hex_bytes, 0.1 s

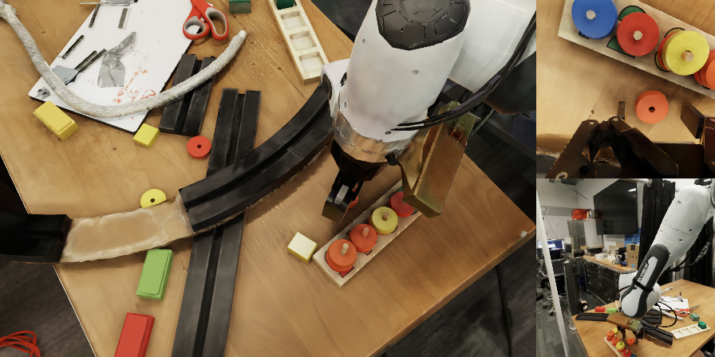R 115 582 272, 0 100 0, -47 0 -88, 62. Camera 596, 1 89 45, 100 -1 0

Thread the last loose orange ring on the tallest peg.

8008008008008008004FF
